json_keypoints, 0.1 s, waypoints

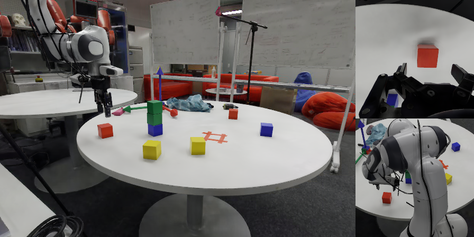R 500 168 95, 0 0 -100, 26 97 0, 89. Camera 25 -567 324, 77 57 -28, 59 -81 1
{"arm": {"points": [499.5, 167.6, 215.1, 485.3, 115.1, 95.0, 513.8, 220.3, 95.1]}}

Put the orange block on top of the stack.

{"arm": {"points": [498.6, 169.3, 180.5, 484.3, 116.7, 60.5, 512.7, 221.9, 60.5]}}
